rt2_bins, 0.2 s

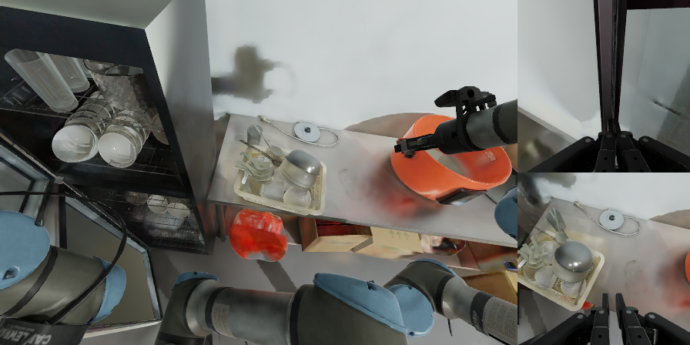R 369 -362 444, 50 1 -87, 1 -100 -1, 12. L 131 634 474, -17 89 -43, 98 18 0, 0. Camera 88 148 838, 53 -20 -82, -20 -97 10

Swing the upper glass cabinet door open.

0 128 128 128 128 128 128 219 128 138 128 128 128 126 255
